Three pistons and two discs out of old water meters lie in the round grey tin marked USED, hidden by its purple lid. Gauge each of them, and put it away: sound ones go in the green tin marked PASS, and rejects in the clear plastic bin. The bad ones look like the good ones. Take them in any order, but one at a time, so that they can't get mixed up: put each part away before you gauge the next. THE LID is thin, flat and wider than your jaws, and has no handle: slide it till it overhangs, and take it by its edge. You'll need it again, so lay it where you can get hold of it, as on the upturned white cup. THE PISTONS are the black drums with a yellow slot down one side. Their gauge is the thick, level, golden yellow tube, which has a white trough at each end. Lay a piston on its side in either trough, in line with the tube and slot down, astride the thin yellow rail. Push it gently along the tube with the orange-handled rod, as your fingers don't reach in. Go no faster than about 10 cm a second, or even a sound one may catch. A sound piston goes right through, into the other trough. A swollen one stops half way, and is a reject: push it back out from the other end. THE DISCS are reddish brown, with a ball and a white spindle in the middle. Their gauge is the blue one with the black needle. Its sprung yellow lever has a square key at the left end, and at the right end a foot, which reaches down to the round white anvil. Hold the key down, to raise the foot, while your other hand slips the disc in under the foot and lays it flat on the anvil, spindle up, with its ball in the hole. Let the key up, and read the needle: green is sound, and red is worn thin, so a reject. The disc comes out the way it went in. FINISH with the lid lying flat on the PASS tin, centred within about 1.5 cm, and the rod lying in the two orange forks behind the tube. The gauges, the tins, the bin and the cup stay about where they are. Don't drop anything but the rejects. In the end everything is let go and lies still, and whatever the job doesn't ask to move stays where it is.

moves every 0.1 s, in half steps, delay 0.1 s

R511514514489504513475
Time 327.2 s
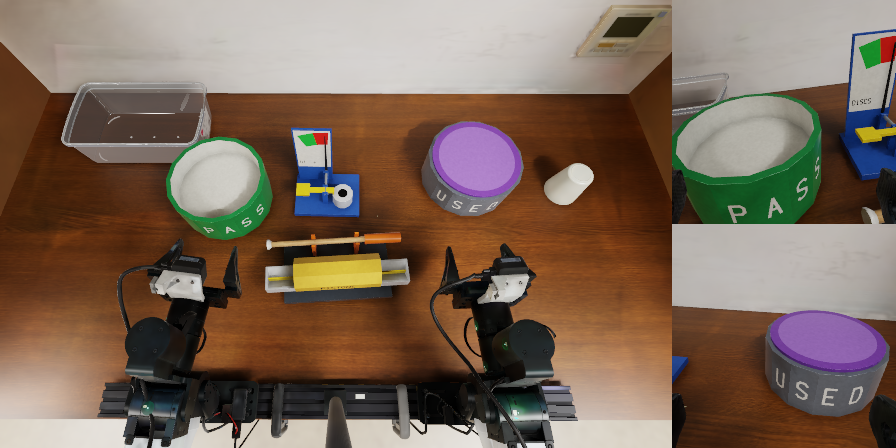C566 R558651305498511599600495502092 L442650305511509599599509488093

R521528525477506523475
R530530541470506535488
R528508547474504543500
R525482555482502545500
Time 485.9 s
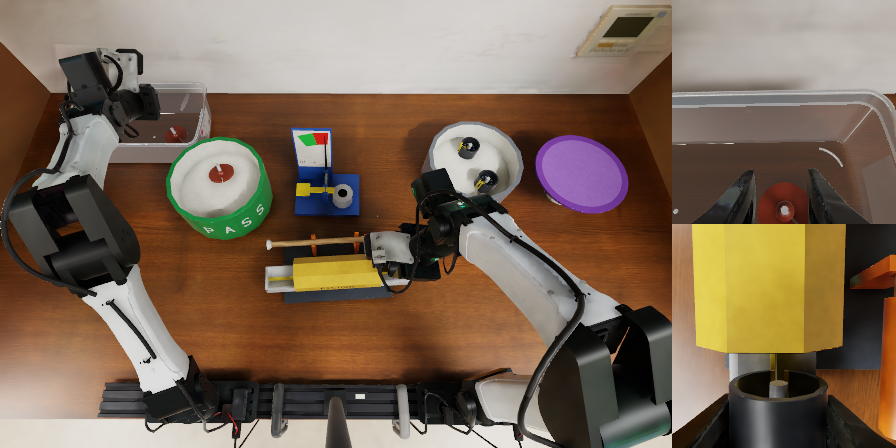C566 R527676303467594498496500600044 L395659398500560580600502499027

R502514490
R499514488
R501514488
R502514490
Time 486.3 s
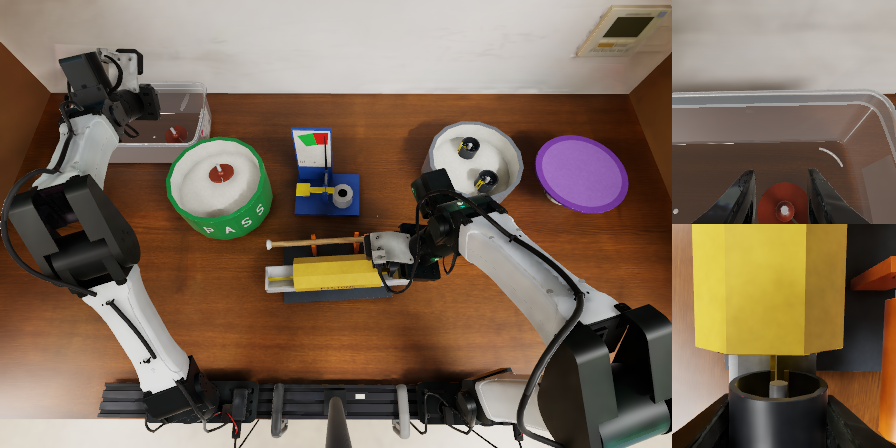C566 R527677303466594498495500600044 L395659398500560580600502499027

R504512490
R504512490
R502512490
R502512490
R504512490
R504512490
R502502494500500500490
R502490496502500500490
R502482494504500500490
R504476492506502502490
R504472490508502502490
R501468488510500502490
R500472494510500502490
R500476496506500502490
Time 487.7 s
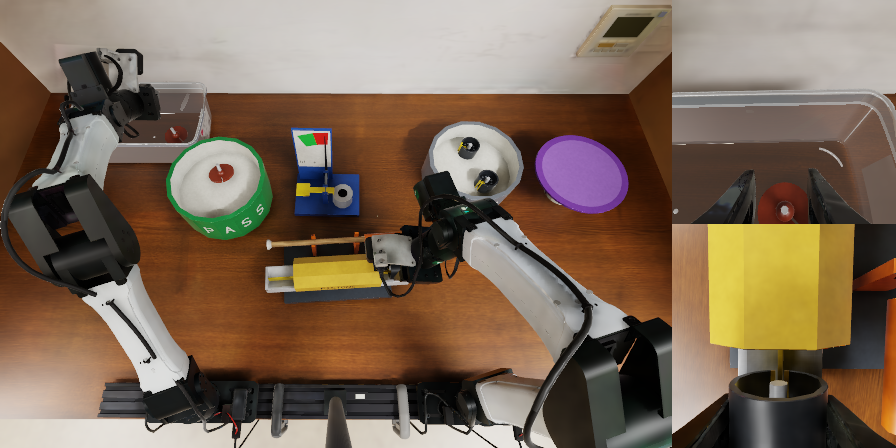C566 R527675302466594500495498600044 L395659398500560580600502499027

R500482498
R500482498
R498482498
R498482498
R498484500
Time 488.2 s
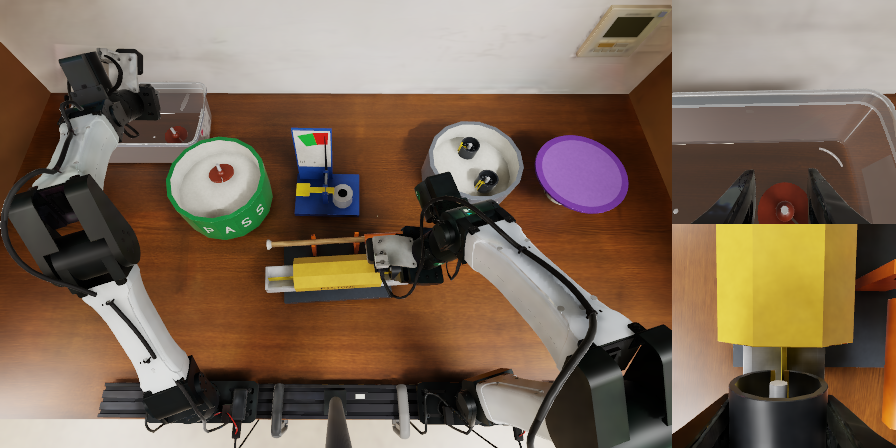C566 R527675302466594500495498600044 L395659398500560580600502499027

R498488502
R498492502
R498494502
R498494504
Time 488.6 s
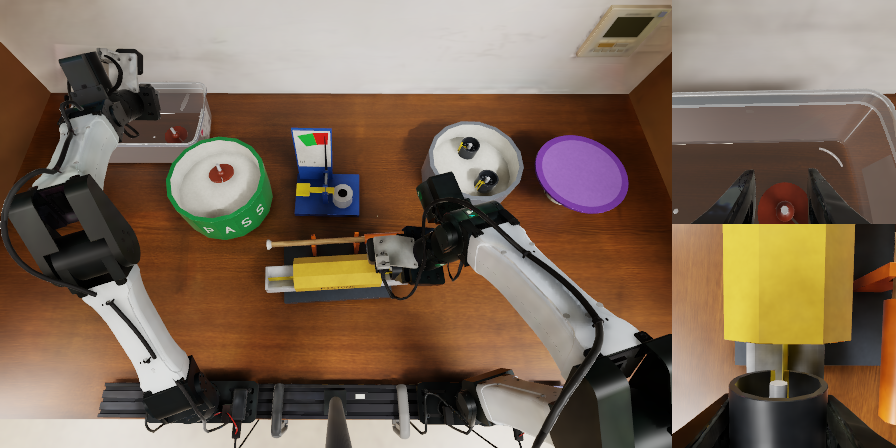C566 R527673301465594502495496600044 L395659398500560580600502499027

R498496504
R498496504
R498496504
R498496504
R498496504
R500496504
R500496506
R500498504
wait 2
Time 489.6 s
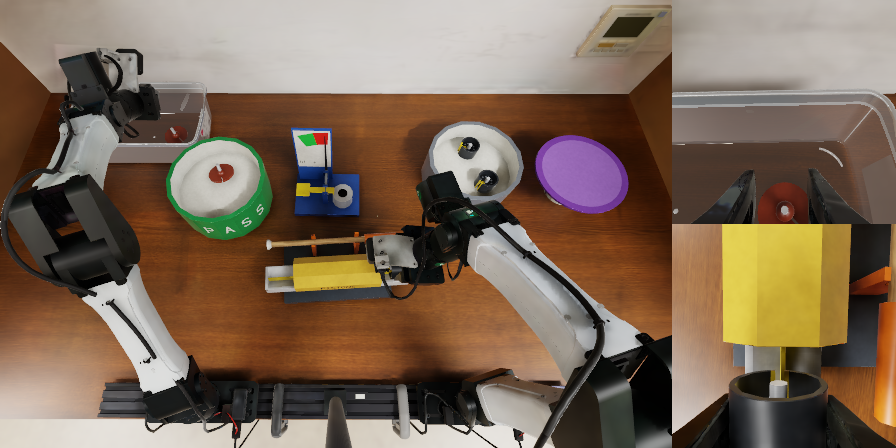C566 R527673301465594502494496600044 L395659398500560580600502499027

hold
R500506502498502498490
R500512504496502498490
R500516504494502498490
R500520502492502496490
R502524502490502496490
R502524502490502496490
R502520502492502496490
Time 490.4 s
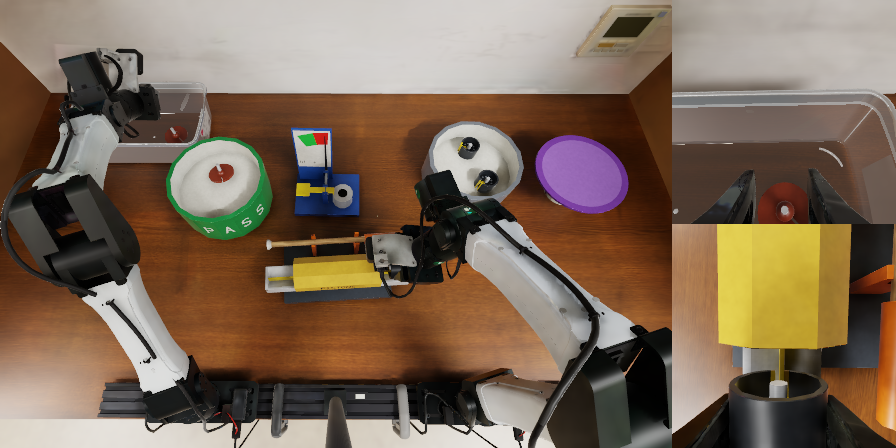C566 R527674302466594500495498600044 L395659398500560580600502499027

R502516500492502496490
R502512500494502498490
R502512500
R502514500494502498490
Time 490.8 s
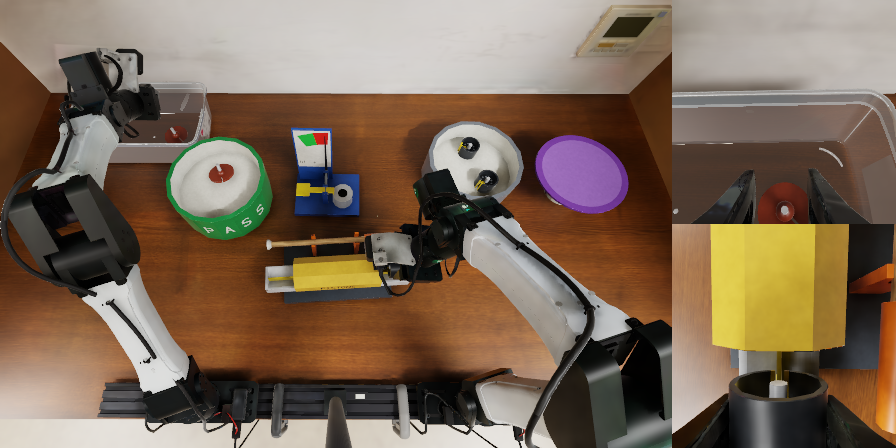C566 R526674302466594500495498600044 L395659398500560580600502499027

R502514498494502498490
R502510500
R502506500
hold
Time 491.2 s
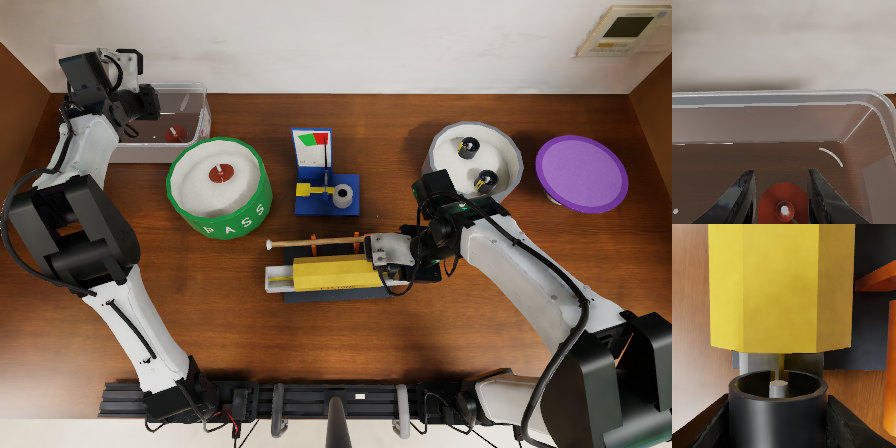C566 R527675302466594498495501600044 L395659398500560580600502499027

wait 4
R500502502
hold
hold
R500504502498500498490
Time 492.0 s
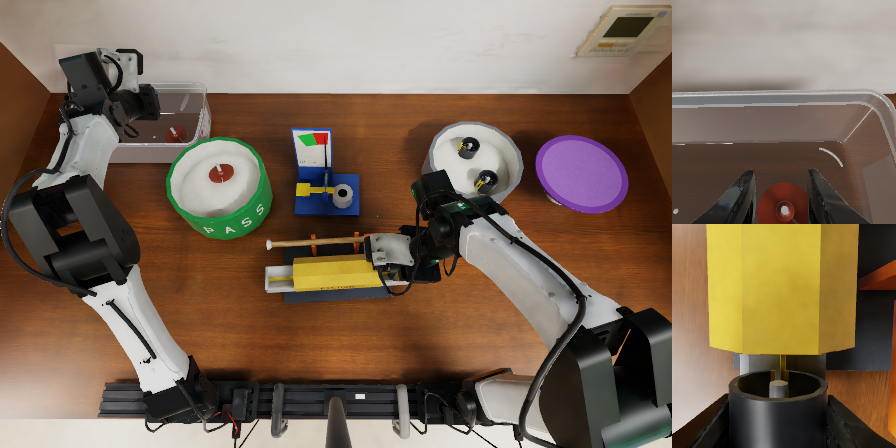C566 R527676302467594497495502600044 L395659398500560580600502499027

R500506502
R500508502496500498490
R500508502
R500510502496500498490
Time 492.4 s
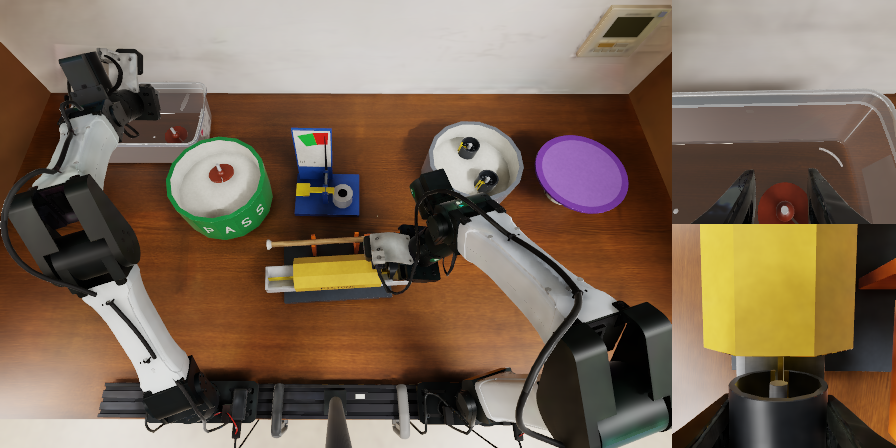C566 R527677302467594496495503600044 L395659398500560580600502499027

R500508502
R500506502
hold
hold
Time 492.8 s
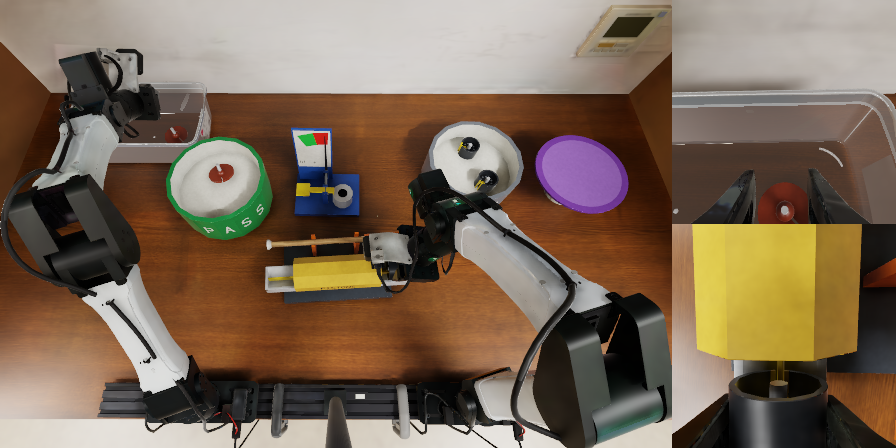C566 R527678302468594494495505600044 L395659398500560580600502499027

hold
R500500500500500500519
R500500500500500500519
R500496500502500500513
R502490500
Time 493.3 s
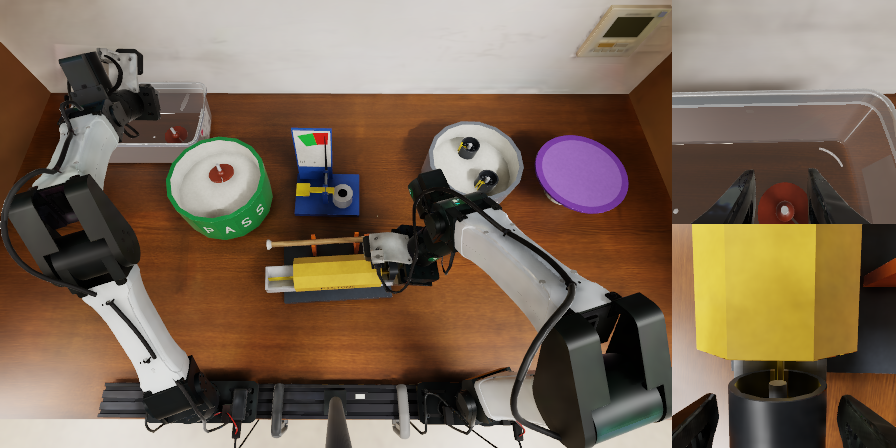C566 R527678302468594494495505600061 L395659398500560580600502499027

R501466512514502503500
R499442524524506507500
R496410532526506501500
R492388536524504495500
R492384538517504483500
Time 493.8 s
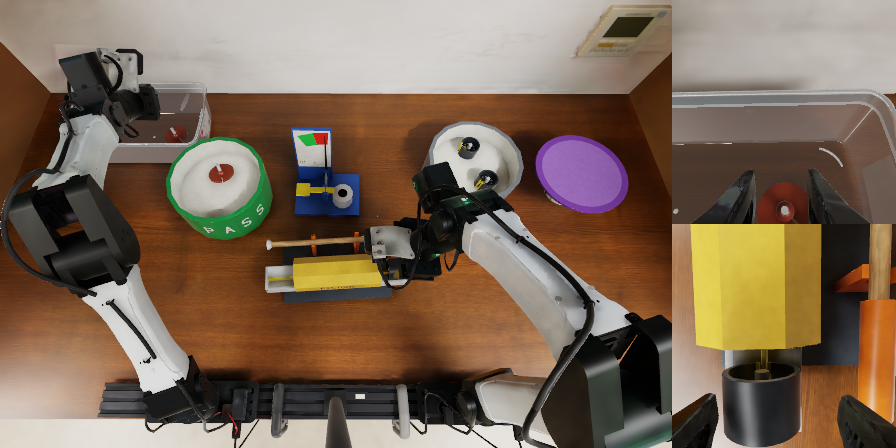C566 R526670306467594502497497600061 L395659398500560580600502499027

R490386533513500477500
R490404535509500474477
R490428539505502474477
R490466539501502472488
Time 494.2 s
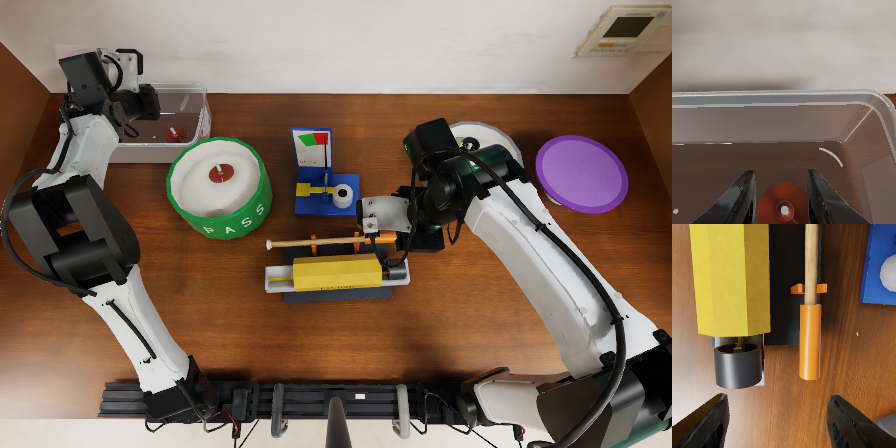C566 R524652311475597507496492600050 L395659398500560580600502499027

R490486541499502472500
R490522539499502472500
R490550537501502474500
R495570526503500474500
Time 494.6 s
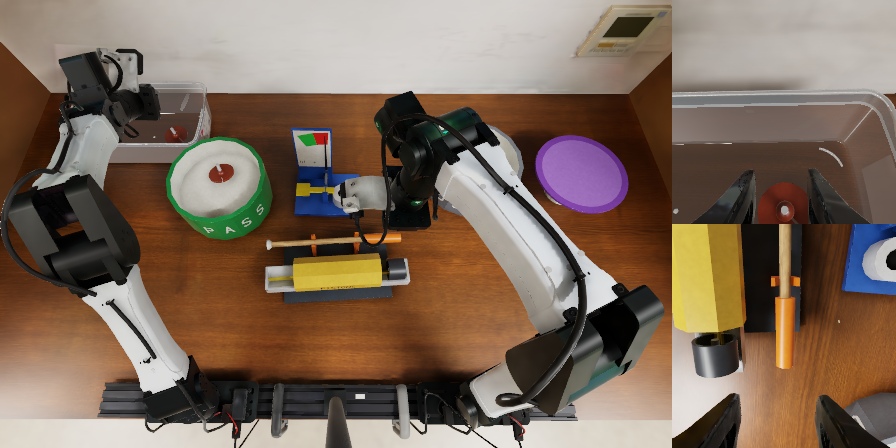C566 R521650318490599505496495600039 L395659398500560580600502499027

R497578522505500476500
R506588504501500476500
R512598491497500478500
R513594485497498484500
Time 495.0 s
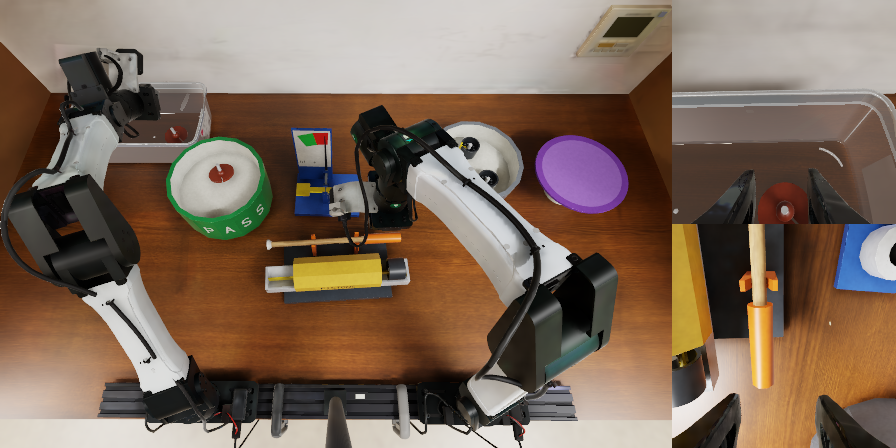C566 R519661322499600508495492600039 L395659398500560580600502499027

R513580483498498490500
R511560481498498492500
R509552482494498492500
R509546482490498492500
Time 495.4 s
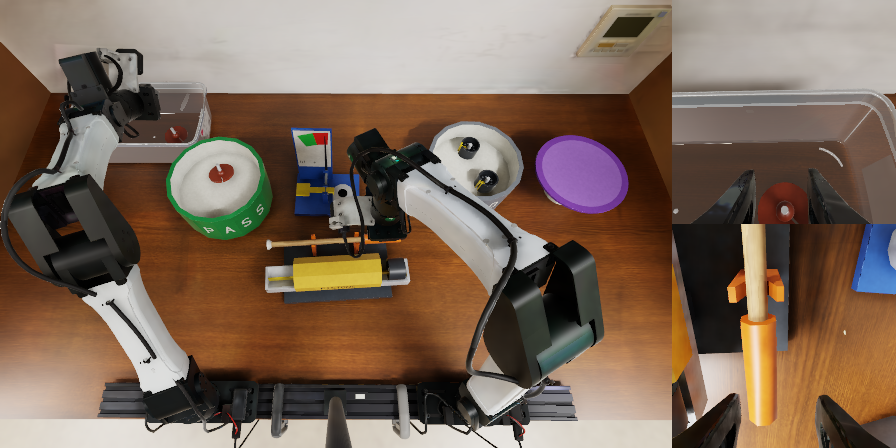C566 R520672322502600509495491600039 L395659398500560580600502499027

R509546482490500490500
R509542482490500492500
R509538484492500492500
R509534486492498492500
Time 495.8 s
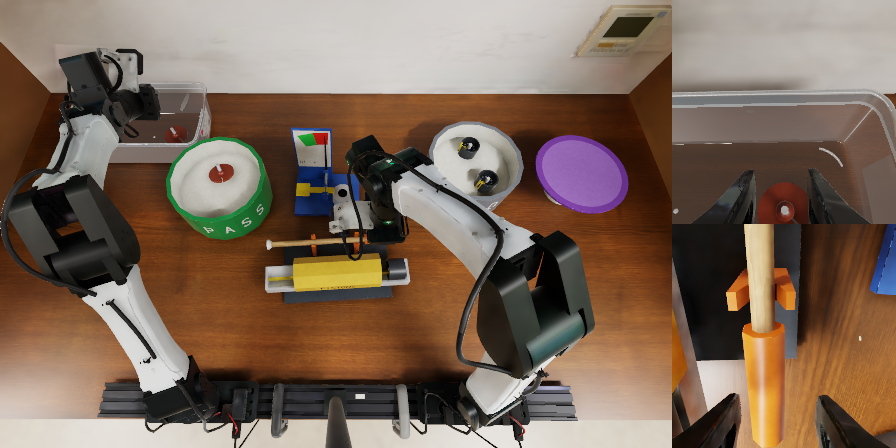C566 R521676322504600505495495600039 L395659398500560580600502499027

R509534486492498492500
R509534486490498492500
R509532488492498492500
R507524488494498494500
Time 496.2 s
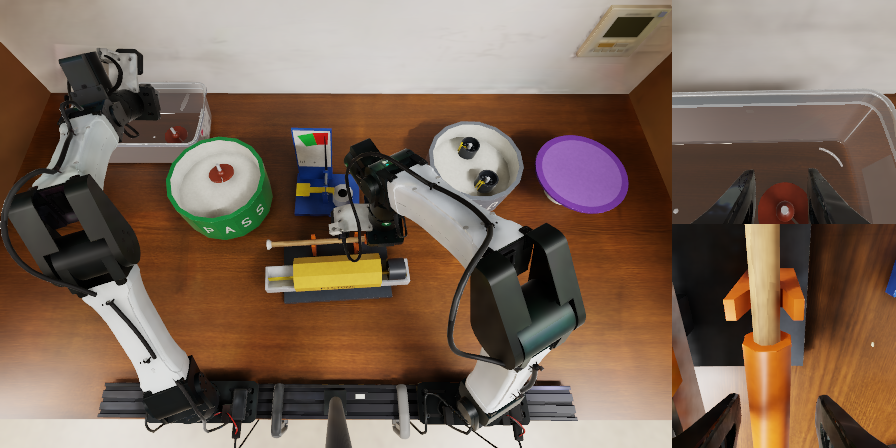C566 R521679321506600503495498600039 L395659398500560580600502499027

R508516490
R506512492
R508512492
R506512492
R506512492
R506512490
R506510492
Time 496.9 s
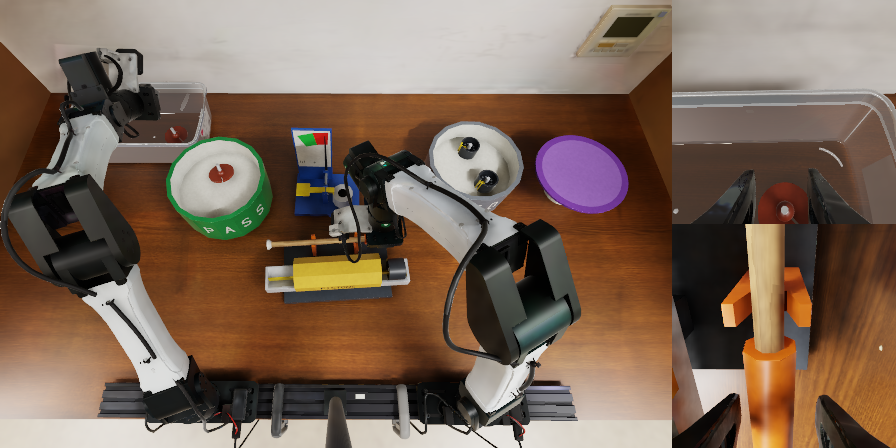C566 R521681321507600501495500600039 L395659398500560580600502499027

R504506494
hold
hold
hold
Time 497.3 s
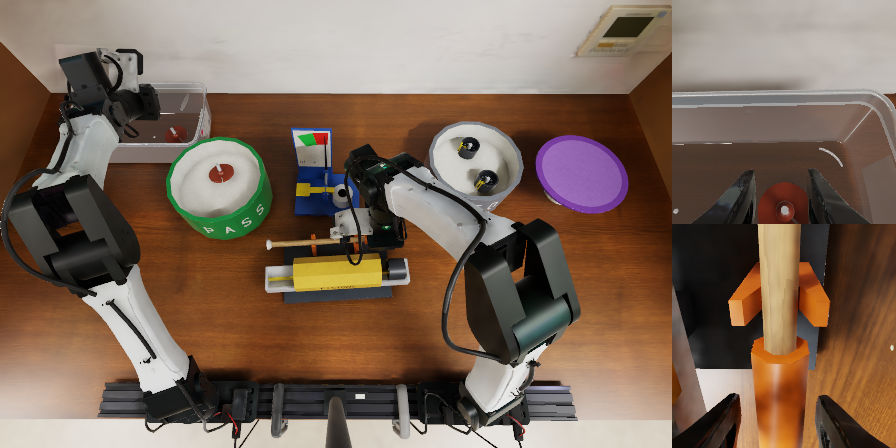C566 R522682320509600500495501600039 L395659398500560580600502499027

hold
R498500500500500500470
R498500500500500500470
R498500500500500500485
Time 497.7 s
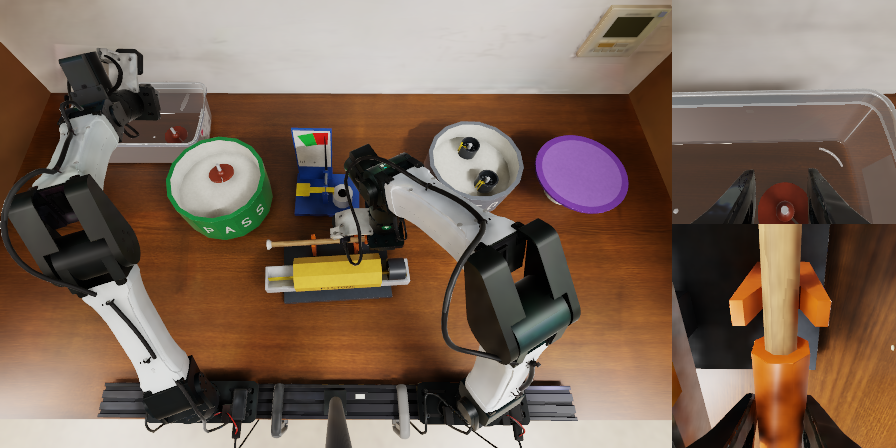C566 R522682320509600500495501600022 L395659398500560580600502499027

R498500500500500500490
R498496500500500502490
R498492500502500502490
R498476500506500504490
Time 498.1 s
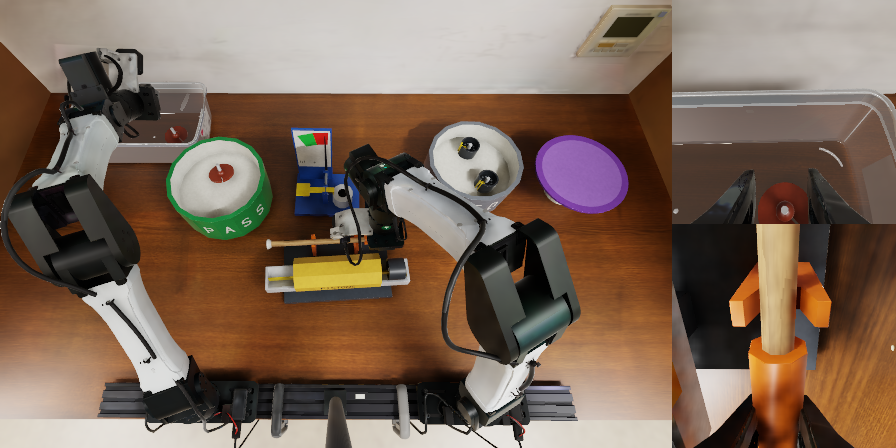C566 R522682320509600500495501600020 L395659398500560580600502499027

R498462500510500506490
R500444502516496509490
R502428504521492511490
R523434515519492511490
R545450526514494507490
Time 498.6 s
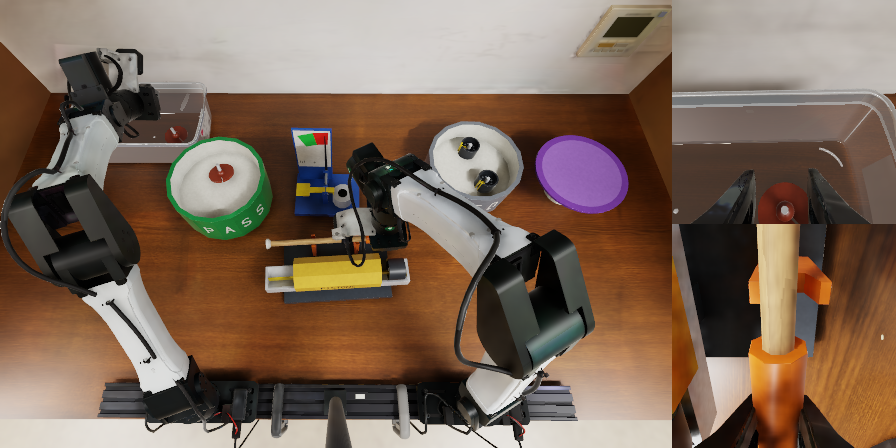C566 R523679319507600503494497600020 L395659398500560580600502499027

R567470529508496506490
R582478530506498504490
R583476526506498504490
R579474524508496506490
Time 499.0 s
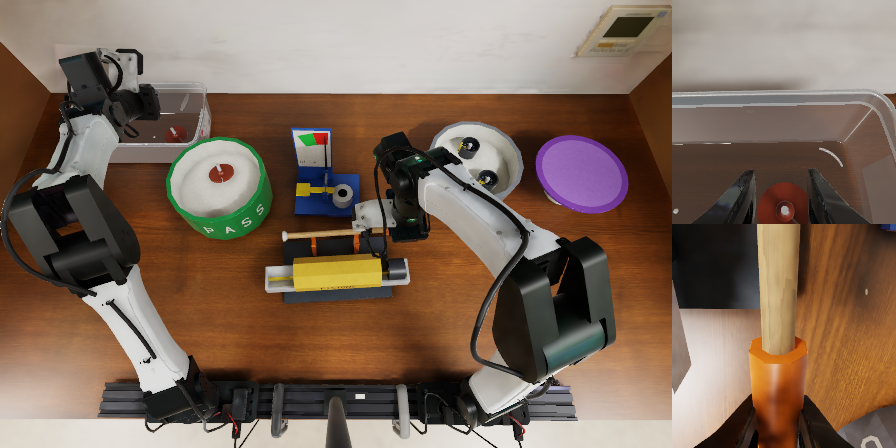C566 R533676323506600506493494600020 L395659398500560580600502499027

R579472522508494506490
R579472520508494506490
R579472520508494506490
R579474520508494506490
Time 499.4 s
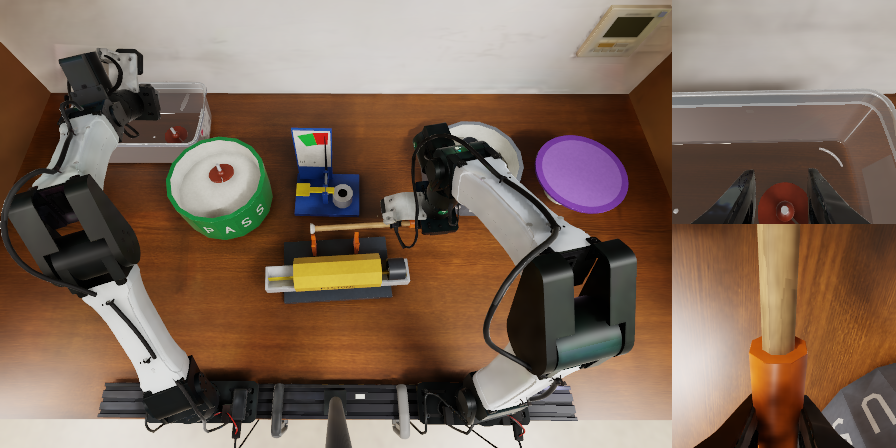C566 R545676326506600507493494600020 L395659398500560580600502499027

R579474516504494506490
R579474514498496504490
R579474514494496504490
R579476518492496502490
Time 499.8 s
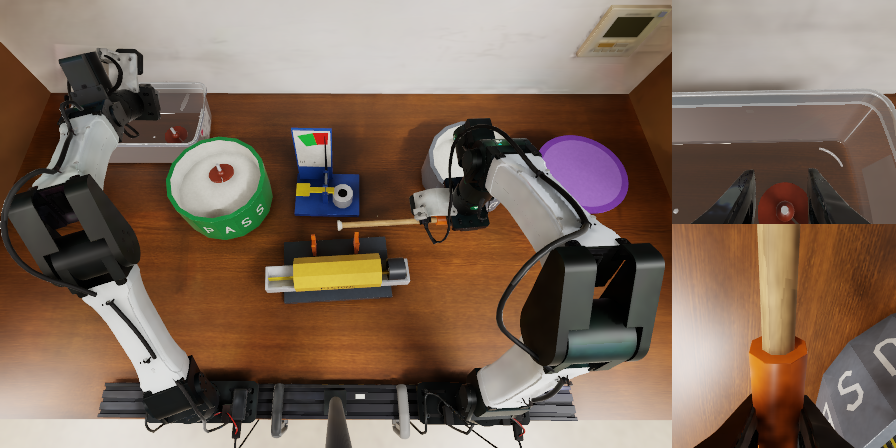C566 R561675328506600505493496600020 L395659398500560580600502499027

R581484512490496502490
R582486508490496500490
R586484504490496500490
R588484500488496499490
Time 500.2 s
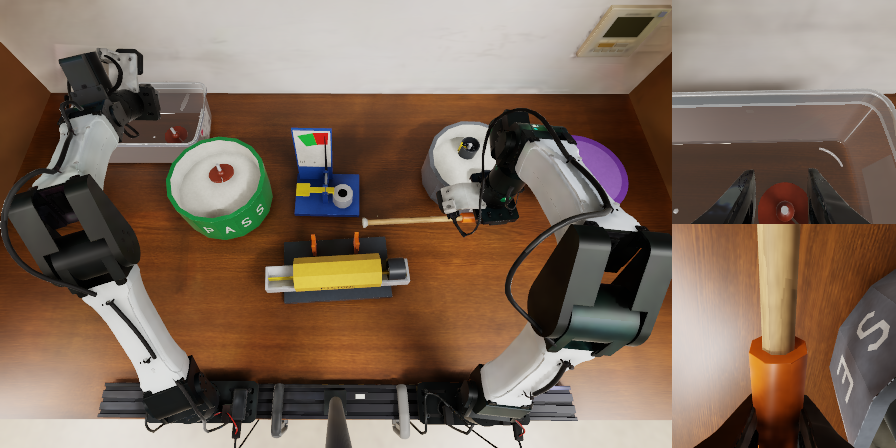C566 R572675328506600497494503600020 L395659398500560580600502499027

R588486492488496499490
R589488486488496497490
R587488472488496497490
R582488464486496495490
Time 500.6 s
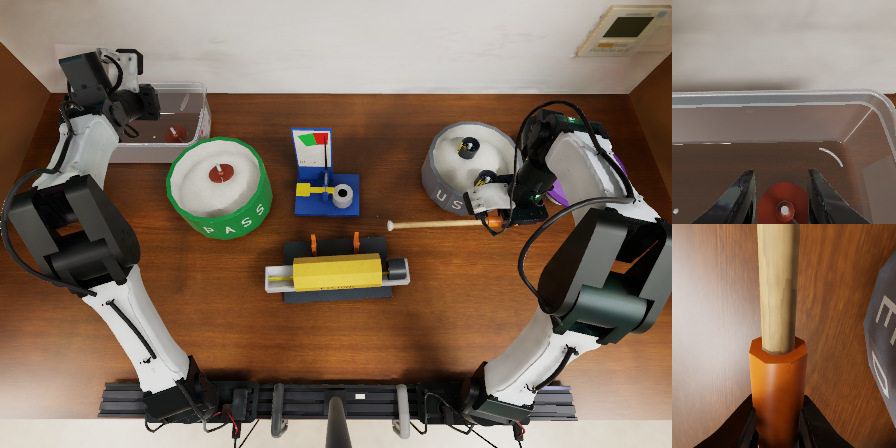C566 R586675325506599487494513599020 L395659398500560580600502499027

R570490449486498495490
R555492445486500495490
R538492450488500497490
R520496447490500498490
